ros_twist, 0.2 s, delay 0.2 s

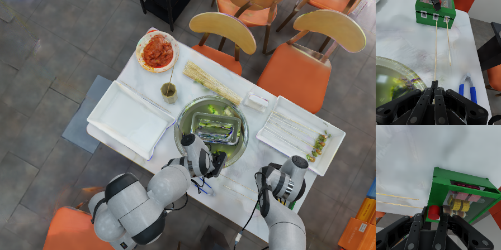R 415 -282 80, -48 -15 -86, 31 -95 0, 33. L 386 -4 47, -13 -58 -80, -98 -6 21, 3. Camera 352 144 1475, 12 8 -99, 52 -85 0

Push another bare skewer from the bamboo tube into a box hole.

right_twist: {linear: {x: 0.000, y: 0.000, z: 0.000}, angular: {x: 0.00, y: 0.00, z: 0.00}}
right_gripper: {position: 0.033}
left_twist: {linear: {x: 0.001, y: -0.029, z: -0.003}, angular: {x: 0.00, y: 0.00, z: 0.00}}
left_gripper: {position: 0.000}
